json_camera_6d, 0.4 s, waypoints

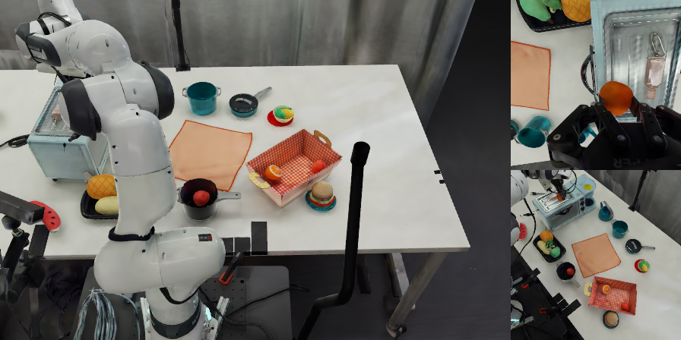R -532 -242 1385, -5 63 78, -99 -13 5, 44. Camera 1157, 0 -65 -76
{"arm": {"position": [-0.532, -0.242, 1.385], "rotation": [-0.129, 0.770, -0.625, -0.991, -0.129, 0.046], "gripper": 0.044}}

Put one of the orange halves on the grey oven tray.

{"arm": {"position": [-0.569, -0.242, 1.398], "rotation": [-0.238, 0.766, -0.597, -0.970, -0.214, 0.112], "gripper": 0.004}}
